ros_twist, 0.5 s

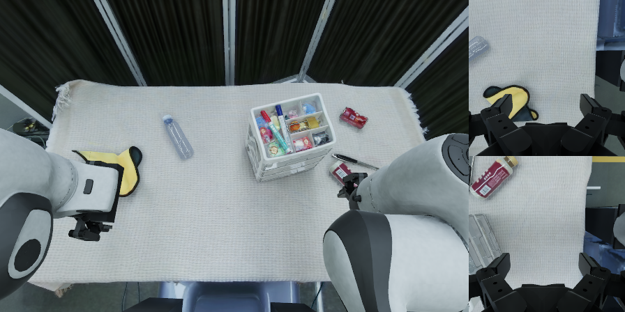R 331 -258 304, -2 -2 -100, -100 -1 2, 85. L 337 244 315, 4 -2 -100, -100 0 -4, 85. Camera 246 -18 852, 37 1 -93, 3 -100 1

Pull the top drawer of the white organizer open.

right_twist: {linear: {x: 0.001, y: -0.108, z: 0.009}, angular: {x: 0.00, y: 0.00, z: 0.00}}
right_gripper: {position: 0.085}
left_twist: {linear: {x: 0.021, y: -0.115, z: -0.047}, angular: {x: 0.16, y: -0.11, z: -0.38}}
left_gripper: {position: 0.085}
